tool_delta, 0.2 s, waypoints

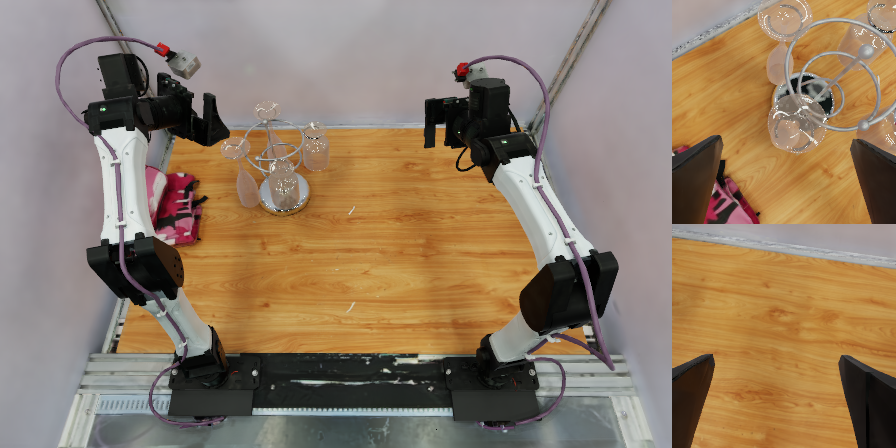R 233 670 639, -13 47 87, 99 0 15, 93. L -286 629 628, 51 51 69, 83 -7 -56, 93. Camera 968, -2 86 51, 100 2 0

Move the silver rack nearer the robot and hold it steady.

R500500500 L500505502474510519500
